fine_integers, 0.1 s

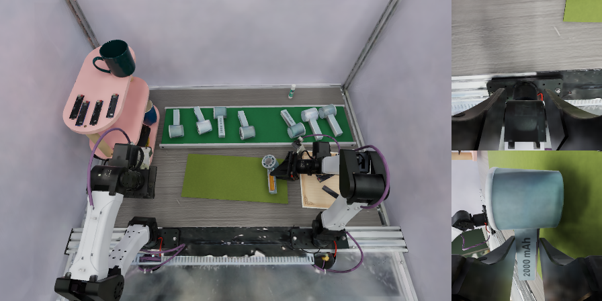R 247 -168 44, 26 87 -43, 6 -45 -89, 27. L 116 298 185, 34 -2 -94, -5 -100 0, 46. Camera -166 16 966, 49 2 -87, 0 -100 -2
24729,-16766,4352,-20213,1003,-3060,2708,11584,29753,18517,30836,-739,5362,4599

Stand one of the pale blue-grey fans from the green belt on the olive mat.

24162,-16393,3867,-19610,393,-3365,1242,11565,29736,18514,30842,-758,5378,4580
